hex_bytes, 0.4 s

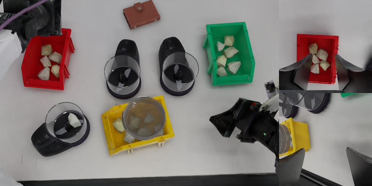R 223 763 220, -44 56 70, 82 56 7, 85. L -247 706 472, 1 72 69, 100 4 -5, 47. Camera 868, 0 93 36, 100 0 0

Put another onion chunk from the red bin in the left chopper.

80080080080080080000071C80F94982E72182A72E
